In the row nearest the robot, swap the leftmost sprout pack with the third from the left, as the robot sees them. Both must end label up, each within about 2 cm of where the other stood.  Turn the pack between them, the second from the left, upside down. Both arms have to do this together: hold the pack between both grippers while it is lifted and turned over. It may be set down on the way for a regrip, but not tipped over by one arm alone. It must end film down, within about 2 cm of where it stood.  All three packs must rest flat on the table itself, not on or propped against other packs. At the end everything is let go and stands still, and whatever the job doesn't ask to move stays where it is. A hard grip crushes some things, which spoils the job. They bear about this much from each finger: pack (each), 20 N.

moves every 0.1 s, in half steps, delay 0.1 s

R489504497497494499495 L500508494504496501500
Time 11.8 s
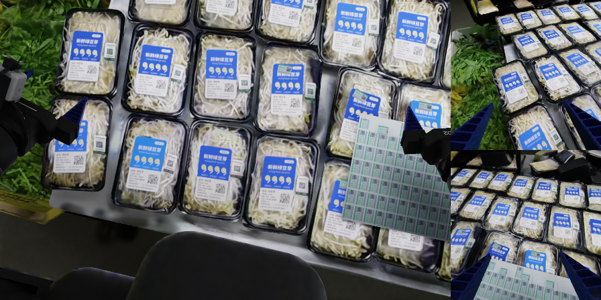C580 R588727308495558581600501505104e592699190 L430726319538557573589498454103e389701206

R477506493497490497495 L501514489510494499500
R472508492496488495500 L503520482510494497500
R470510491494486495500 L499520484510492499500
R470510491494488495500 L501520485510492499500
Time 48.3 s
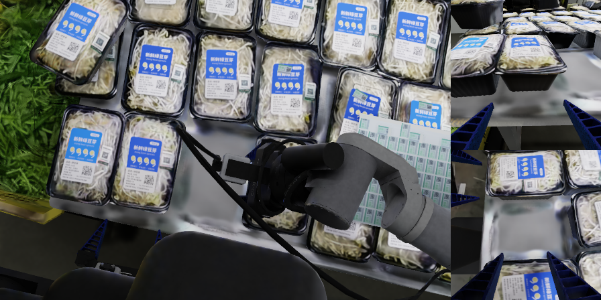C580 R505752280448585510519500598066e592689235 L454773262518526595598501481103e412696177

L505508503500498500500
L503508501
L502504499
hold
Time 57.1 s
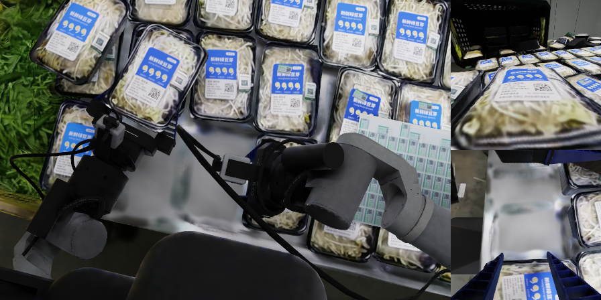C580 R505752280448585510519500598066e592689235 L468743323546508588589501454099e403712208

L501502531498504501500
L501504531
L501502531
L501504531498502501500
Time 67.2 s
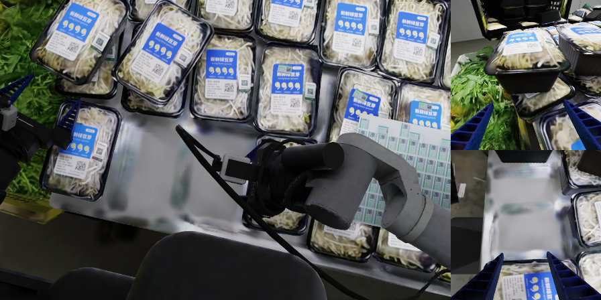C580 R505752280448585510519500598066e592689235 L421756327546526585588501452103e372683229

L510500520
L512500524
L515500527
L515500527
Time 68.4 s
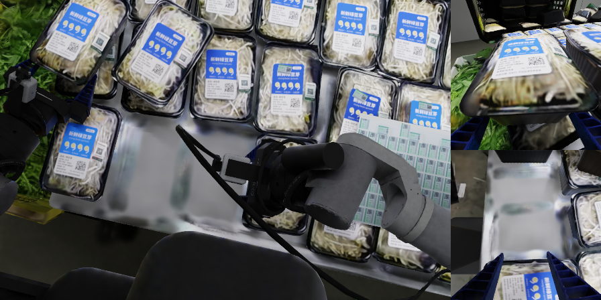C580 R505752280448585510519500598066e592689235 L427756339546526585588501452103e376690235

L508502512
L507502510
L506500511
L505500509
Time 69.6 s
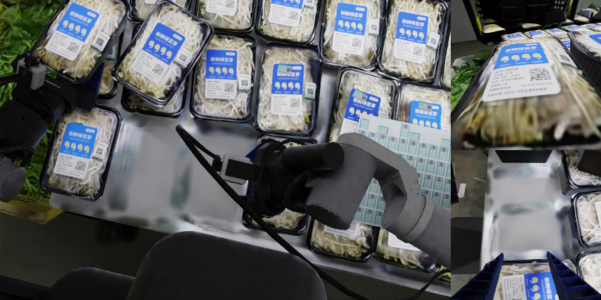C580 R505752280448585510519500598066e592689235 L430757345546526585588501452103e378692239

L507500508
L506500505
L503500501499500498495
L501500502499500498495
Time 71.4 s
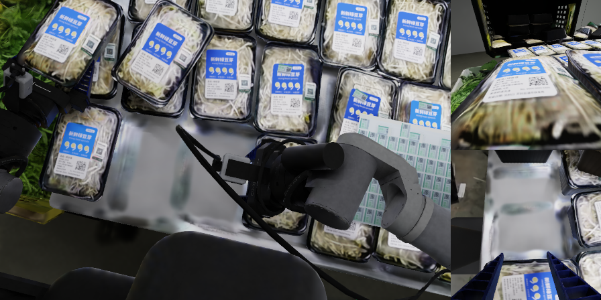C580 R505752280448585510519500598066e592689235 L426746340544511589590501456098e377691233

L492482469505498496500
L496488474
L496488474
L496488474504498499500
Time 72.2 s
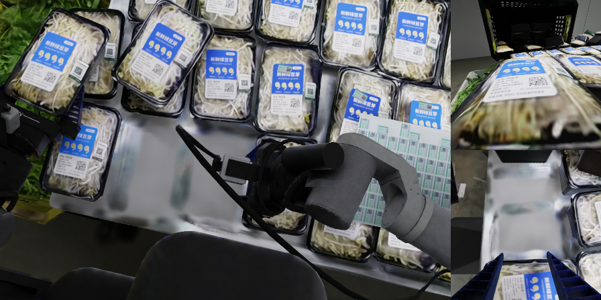C580 R505752280448585510519500598066e592689235 L424744328542509590591501458098e374687222

L498492473504500499500
L498492473
L497494471
L499496471e502496472
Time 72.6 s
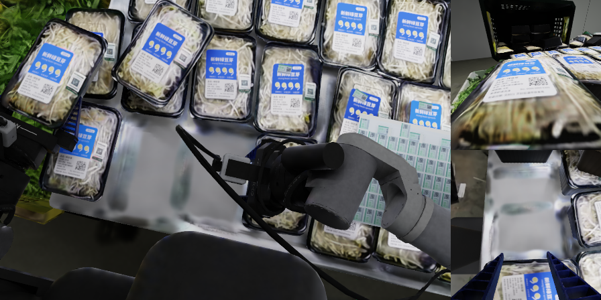C580 R505752280448585510519500598066e592689235 L423743322542507591591501458098e374686219

L499494471502498499500e502496472
L496494482
L498494482
L500494475
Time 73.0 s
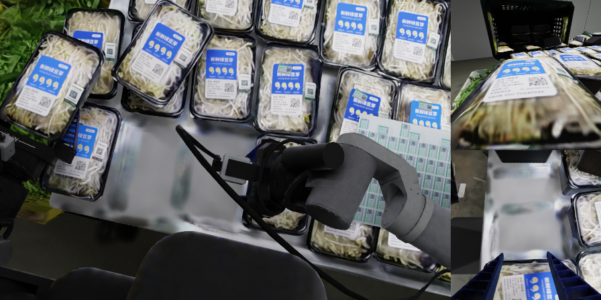C580 R505752280448585510519500598066e592689235 L422743317541507591591501459098e374685215

L499496471
L499496471
L499496471
L499496471
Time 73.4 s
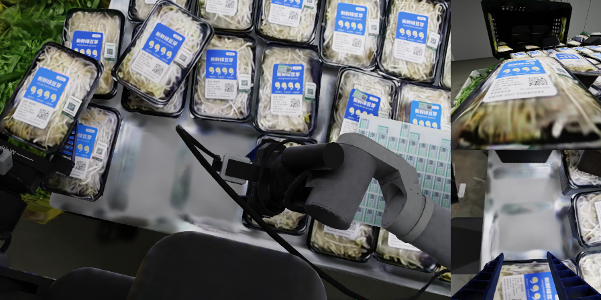C580 R505752280448585510519500598066e592689235 L422743311541507591591501459098e374683212

L500496473
L501496477500498500500
L503494476
L503494476
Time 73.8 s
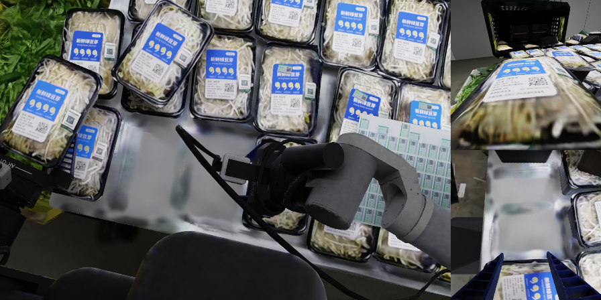C580 R505752280448585510519500598066e592689235 L422744305540508591592501460098e374681209

L504494473
L505496471
L505496471
L504496472
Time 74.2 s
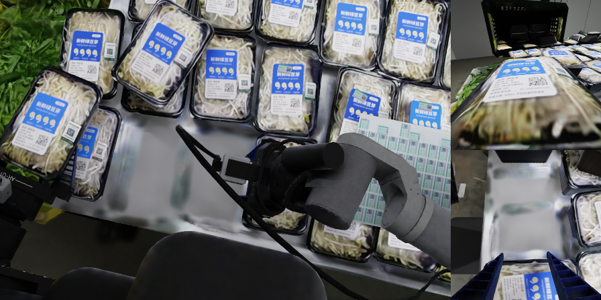C580 R505752280448585510519500598066e592689235 L422744300540508591592501460098e374680206

L504496472
L505496477501498497500e508498479
L510496480e511502475
L512494479
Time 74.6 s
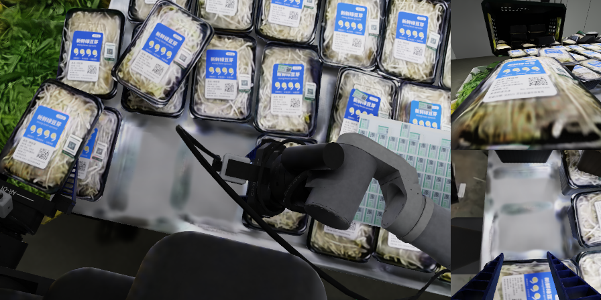C580 R505752280448585510519500598066e592689235 L423744294539507592592500461098e375679202

L514494477
L517494476
L517496476500498500500
L516496476
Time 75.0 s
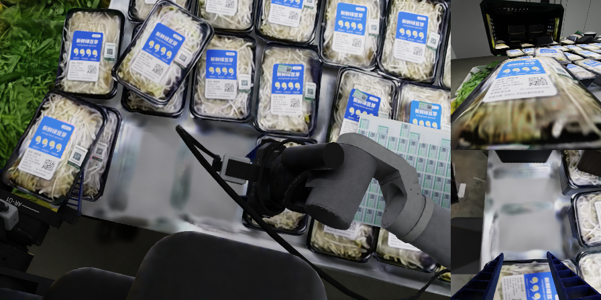C580 R505752280448585510519500598066e592689235 L426743289539508592592501461098e377679199

L517496476
L513494481
L517494486501498497500
L524496488
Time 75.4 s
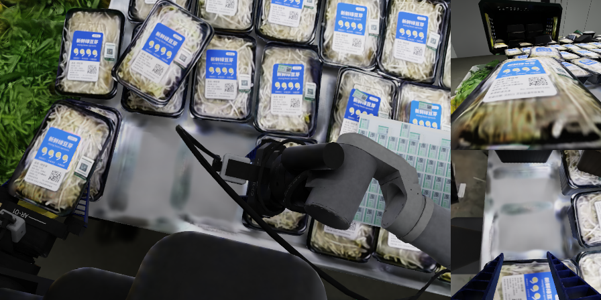C580 R505752280448585510519500598066e592689235 L429744285538508592592500462098e379679195

L530496488
L528496489
L527494487
L527496487501498497500
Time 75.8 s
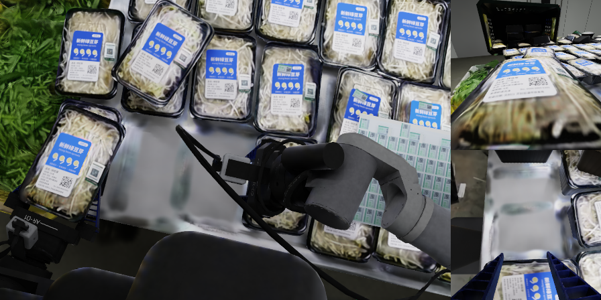C580 R505752280448585510519500598066e592689235 L435744282538508592593500462098e381680192

L527496487
L522496491
L523496495
L529496497
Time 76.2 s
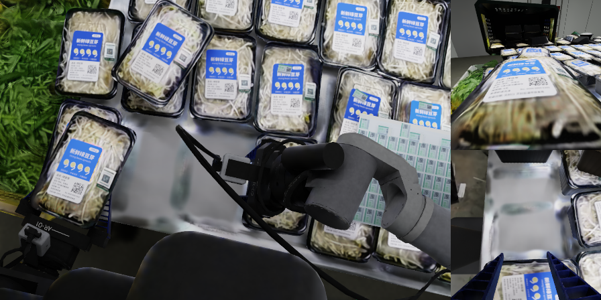C580 R505752280448585510519500598066e592689235 L439744281537508593593500463098e384682190

L533494498501498497500
L532494500
L532494500
L532494500
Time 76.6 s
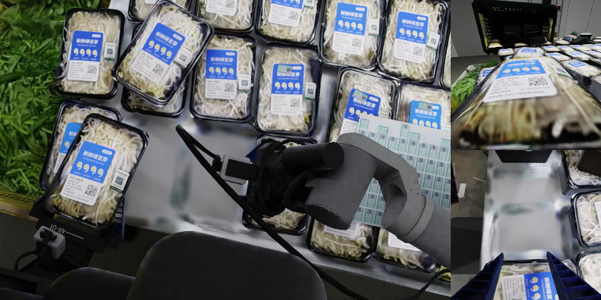C580 R505752280448585510519500598066e592689235 L445744280536508593593499464098e387684188

L532494500
L525494500
L525494500502498499500e522510484
L530496501e526514483
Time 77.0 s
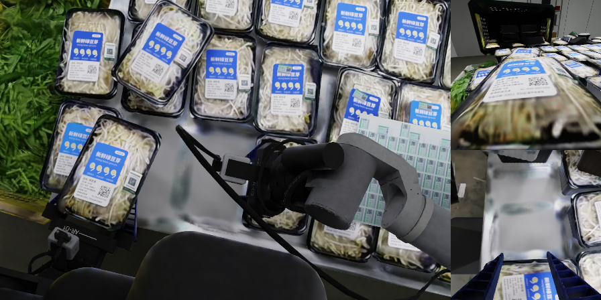C580 R505752280448585510519500598066e592689235 L450744279536508593593499464098e390687186

L529498499
L529500499
L532500500499498498500
L532500500
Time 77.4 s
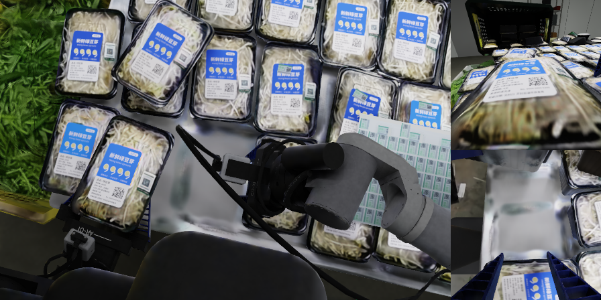C580 R505752280448585510519500598066e592689235 L456745279535508593594499465098e395690183

L530498501
L521498502
L519506500
L521512500
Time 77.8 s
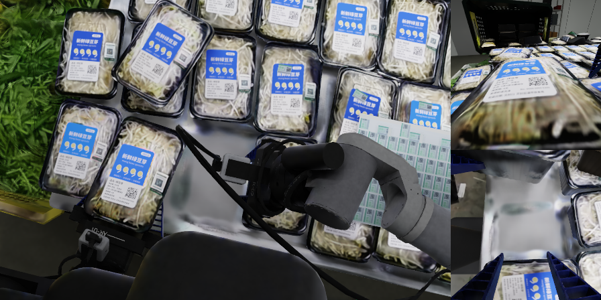C580 R505752280448585510519500598066e592689235 L461746279535508593594498465098e399692182

L523516499500498500500
L523516501
L523516501
L523516501501500502500
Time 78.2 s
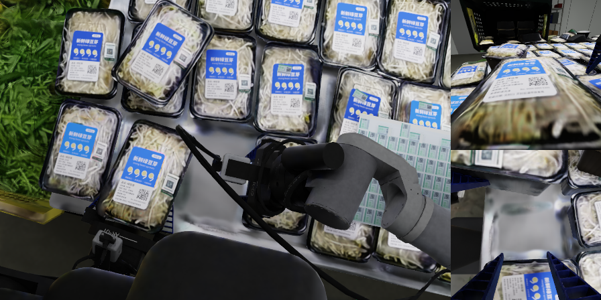C580 R505752280448585510519500598066e592689235 L465750278534509594594498466098e403696182

L519512500
L513516500
L505522503500498500500
L503526503
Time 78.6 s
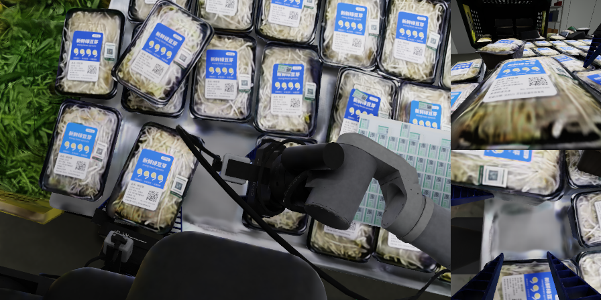C580 R505752280448585510519500598066e592689235 L468754278533510594594499467098e406699183

L501526502501498502500
L501526502
L503524503498500501500
L503520503
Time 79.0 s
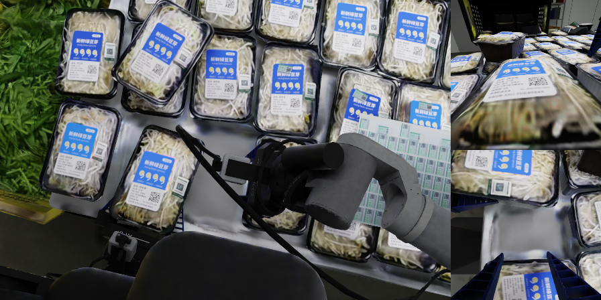C580 R505752280448585510519500598066e592689235 L468760278532511594595500467098e408702185

L501520504498500501500
L502522506499498503500
L502522508
L502520508498500501500
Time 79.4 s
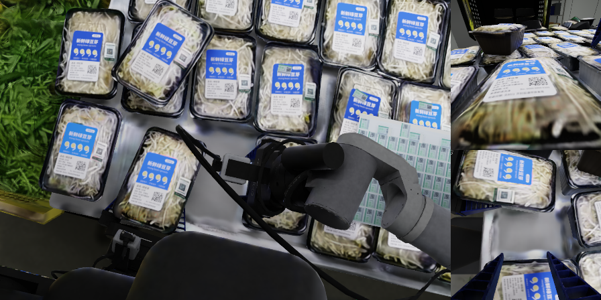C580 R505752280448585510519500598066e592689235 L468766278532514594595500468098e410704186

L501516508498500501500
L501514508499500503500
L502508506
L502506508498498501500
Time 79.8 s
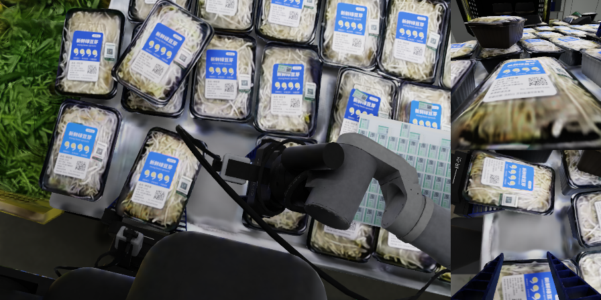C580 R505752280448585510519500598066e592689235 L468769279532516593595501467098e411705188

L503508510496498501500
L503510510496500501500e493506511
L502508508496500501500e490506514
L504506507
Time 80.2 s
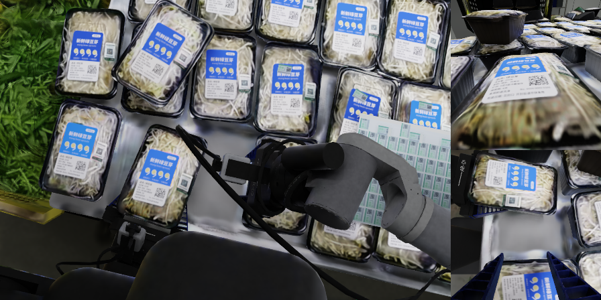C580 R505752280448585510519500598066e592689235 L468771281531519593595501468098e411706188

L504506505497500499500
L504508505496500501500
L504508505
L502506508496500501500
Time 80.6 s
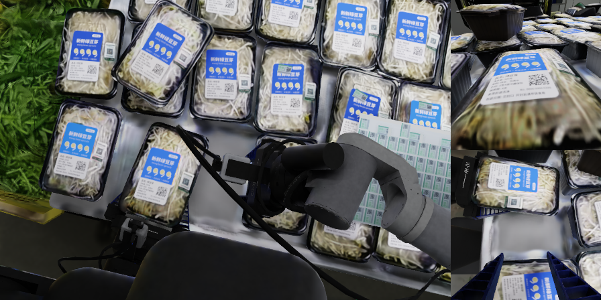C580 R505752280448585510519500598066e592689235 L469772281531521593595501468098e411707189

L502508506
L500506506496500499500
L501508504
L502506506496500501500
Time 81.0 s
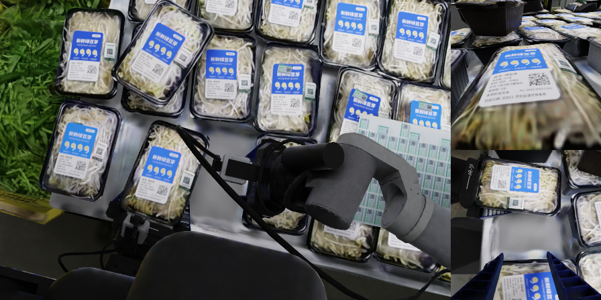C580 R505752280448585510519500598066e592689235 L469774282531524592595500468098e411707189

L501508504
L499504504498498501500
hold
hold
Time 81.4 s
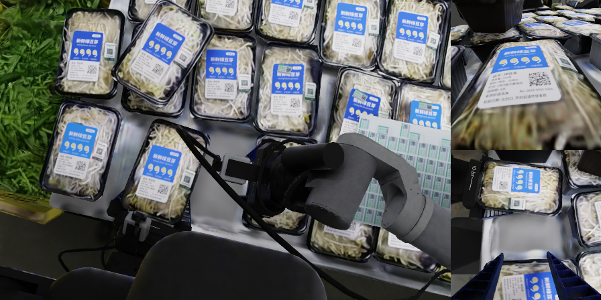C580 R505752280448585510519500598066e592689235 L469776283531526592595501468098e412707189

L500500500500500500514
L500500500500500500506
L500500500500500500505
hold
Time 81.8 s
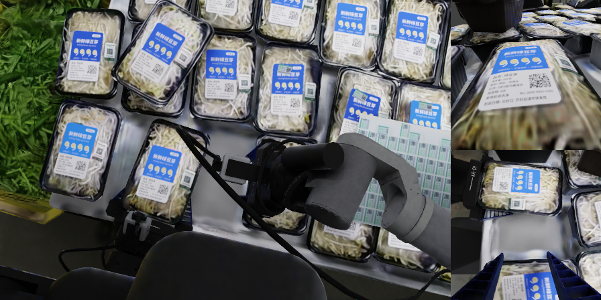C580 R505752280448585510519500598066e592689235 L469776283531526592595501468103e412707189

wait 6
L496500489
L493498477
L490500470
L491500471
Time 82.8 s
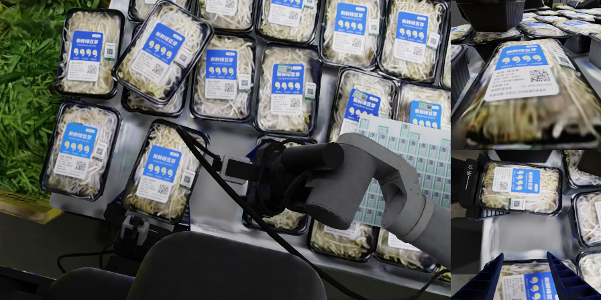C580 R505752280448585510519500598066e592689235 L468775280530526592595501468103e411706188

L493500471
L492500469
L495502478
R488502502 L496502482
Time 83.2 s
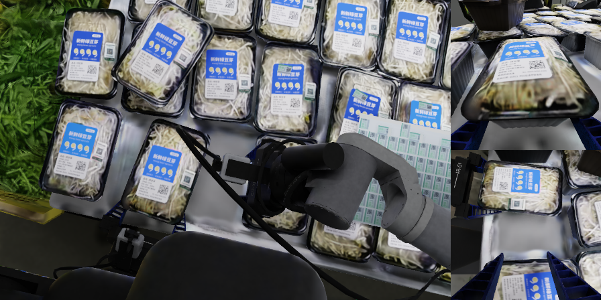C580 R505752280448585510519500598066e591690236 L466775275530526592595501468103e409704186

R476502503499500503500 L495500478
R470502503 L492502475
R470502505 L492502475
R470502505501500502500 L494502475
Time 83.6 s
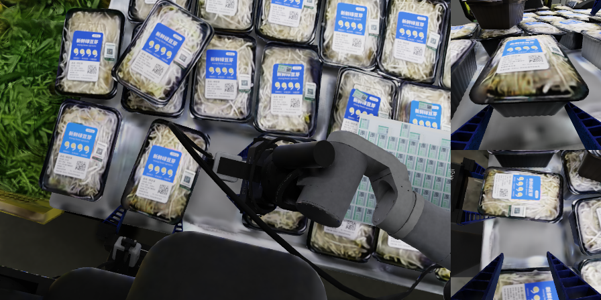C580 R500753281447584510519500598066e588691238 L465775271530525592595501468103e408702185

R470502505 L494502475
R470502505 L494500475
R474500504501500502500 L495500478
R476502503 L490500482
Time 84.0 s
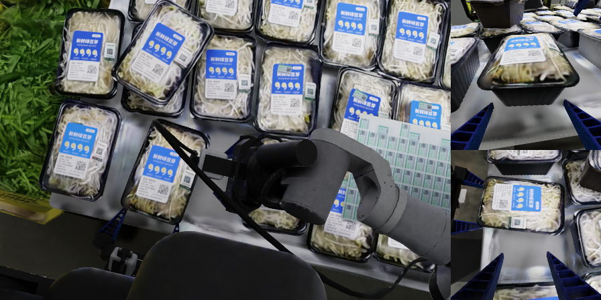C580 R494753282446583510519500598066e584694240 L464774267530526592595501468103e407700184

R472502505501500502500 L484500484
R470500503 L480498483
R470502505501500502500 L482498483498498501500
R470502505 L483498485
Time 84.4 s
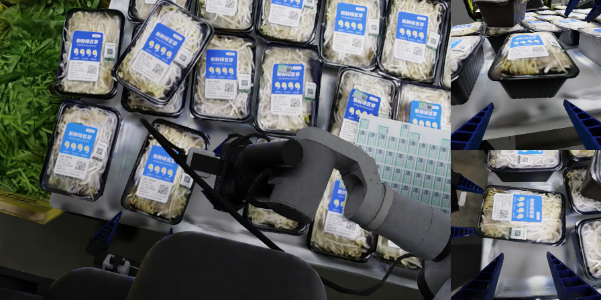C580 R489753283444582511520500598066e581695242 L460774264530526592595501469103e405698184

R470502505501500504500 L481496487
R470502503 L481496485
R476502503 L486496488
R473502502 L483496493500498500500
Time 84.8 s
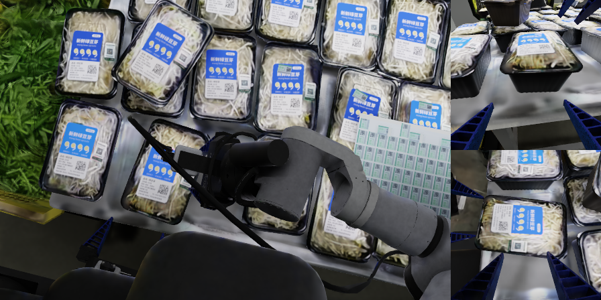C580 R483753284443581511520500598066e577697244 L456773261529526592595501470103e403696183

R472502505501502502500 L477496499
R470502503 L471496501500496500500
R470502505 L470496503
R470502505501500502500 L471496501500496500500
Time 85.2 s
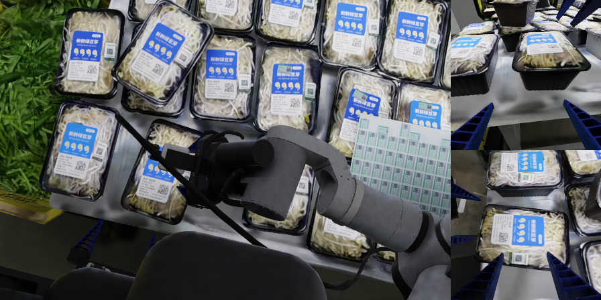C580 R477754285442581512521500598066e572698246 L451772261527526593596500472103e401695183

R470502505 L469494501
R470502503501500502500 L471494501
R474500504 L475496502500498500500
R476502503501500502500 L477500505
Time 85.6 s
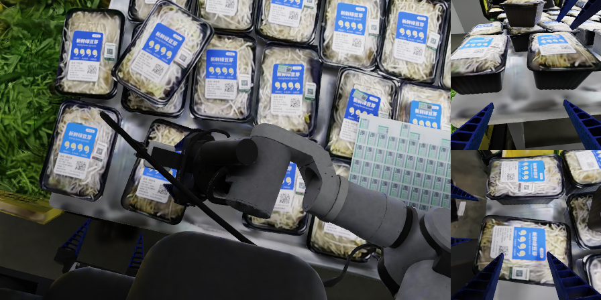C580 R472754286441580512521500598066e568700248 L445771262526526593596500473103e398693183

R472502505e477512501 L475502508500496500500
R470502503501500502500 L472502511
R470502505 L471502509501498502500
R473502507499500504500 L470502510501498502500
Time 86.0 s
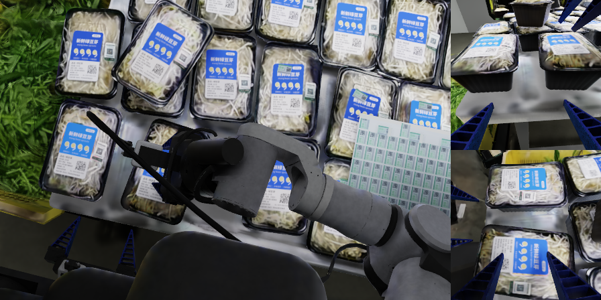C580 R466754287440579513521500598066e563701249 L440772263523526594597500476103e397692184

R470502505 L471504509500496500500
R471504503 L472504511
R478500503 L482502508
R482502504501502502500 L482502508501498502500
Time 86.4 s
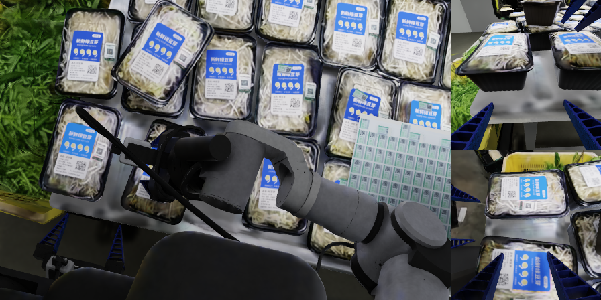C580 R461755288439578513521501598066e559702250 L435772265522526594597500477103e395692185

R480504504 L478506511
R475508502e487494511 L473506513500498500500
R475508502e488490514 L471506514500498500500
R476506503503498501500 L473506513500496500500
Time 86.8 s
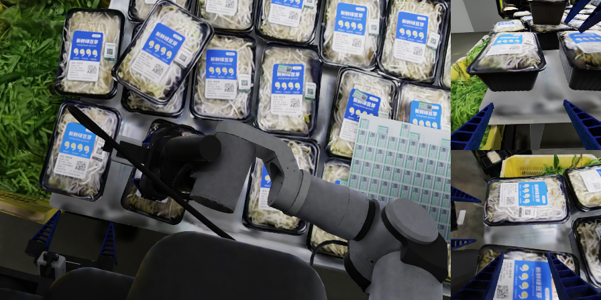C580 R457756289438578514522500598066e556702251 L430773267520526594598500479103e394692187

R475506502 L473506515
R478506503501500502500 L475506512
R484504501 L482504510501498502500
R488510502e495490510 L493502504
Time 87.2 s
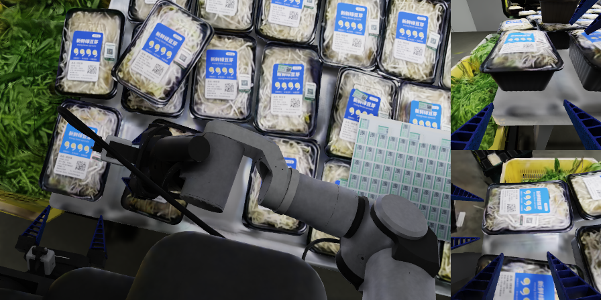C580 R453757289437577514522500598066e553701252 L425774270518526595598501481103e392692188

R488516502e495488512
R490520503
R492518501
R489514499
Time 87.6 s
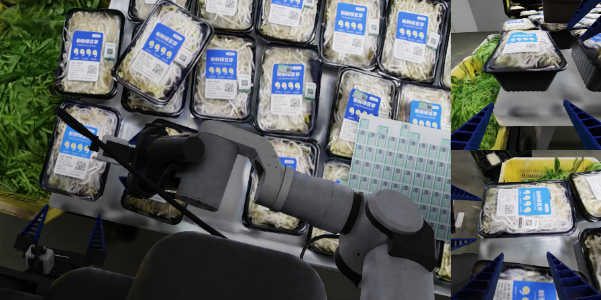C580 R451760290437577514522500598066e552700253 L425774270518526595598501482103e392692188

R492514501
R494512500e499492509
R494512500e501488510
R498512501
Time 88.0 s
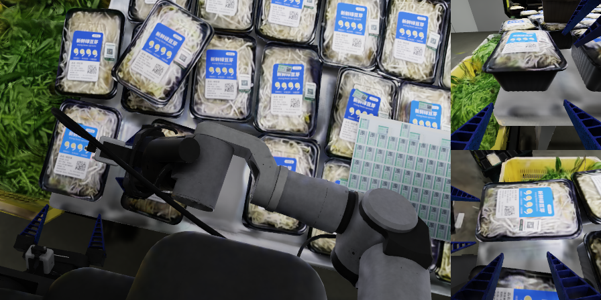C580 R449762290437576514522500598066e551700254 L425774270518526595598501482103e393692188

R500512500
R497510499
R495510497
R495510497
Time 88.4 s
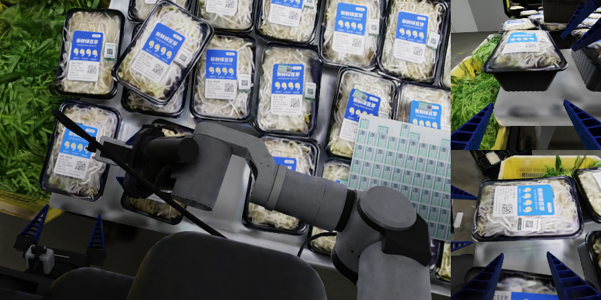C580 R449764290437577514522500598066e550699254 L425774270518526595598501482103e393692188

R496510499e501490508
R497512499e501488510
R501510502
R501512502
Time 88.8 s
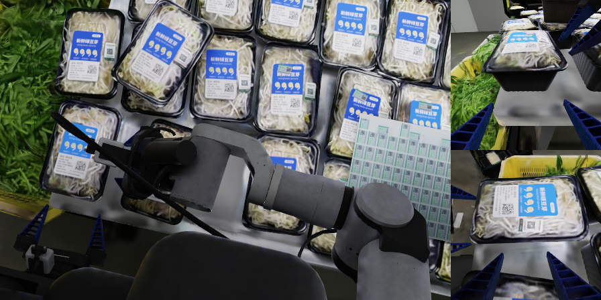C580 R449766290437577514522500598066e550698255 L425774270518526595598501482103e393692188

R498510501
R495510497
R497506497
R497504497e502492508
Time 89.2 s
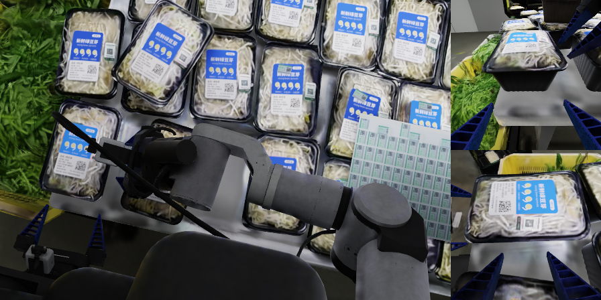C580 R449768291437577514522500598066e549698255 L425774270518526595598501482103e393692188

Re502490508
hold
hold
hold
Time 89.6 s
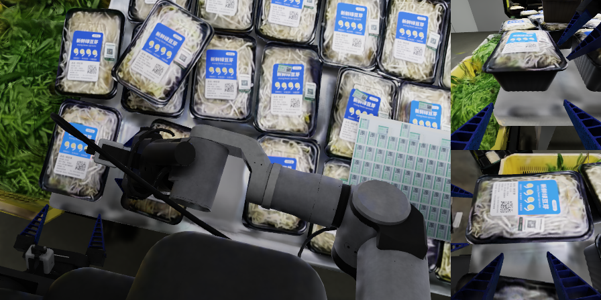C580 R448768290437577514522500598066e550697256 L425774270518526595598501482103e392692188

hold
R513500500 L497502511496502499500
R523500501501498502500 L497502524490504501500
R523500499 L496496527490504503500
R520502498 L502498525
R520502498499498498500 L504502526
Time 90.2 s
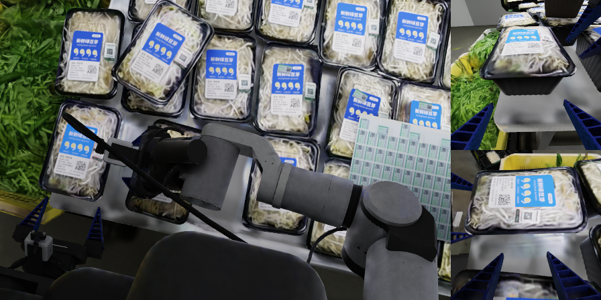C580 R452768291436576514521500598066e554697256 L424775274519532593598501479103e390691189

R520502498 L507502529
R519502500 L507500527
R521502500500498500500 L507500527
R525502498e522488503 L507500527
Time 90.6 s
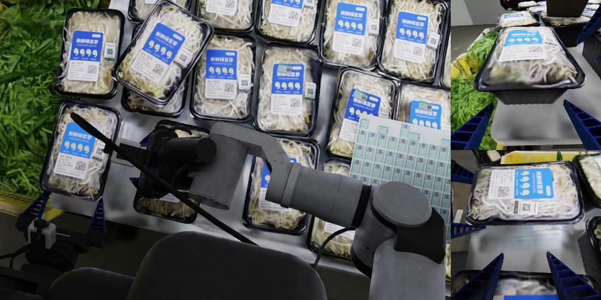C580 R456768290436576513519500598066e557696256 L426776280519532593598501479103e390693191

R525502500e522488503 L507498529
R523502499 L507498527
R523502499 L507498527
R525502498 L506500525
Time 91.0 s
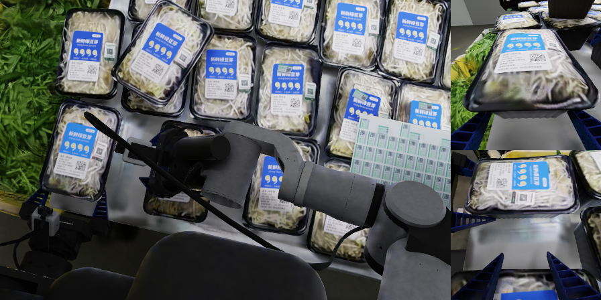C580 R461767291436576513519500598066e561695255 L427776285519532593598501479103e391695192

R525504498 L505500523
R523504499 L505500522
R518504498 L504500518
R518502496 L504498513
